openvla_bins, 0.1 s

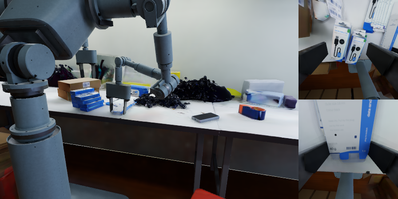R -197 71 1125, -7 95 29, 95 15 -27, 83. L -425 -163 1241, 0 96 27, 93 10 -35, 87. Camera 382, 0 -96 -26

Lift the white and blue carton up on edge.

128 128 128 128 128 128 227 128 128 128 128 128 128 253
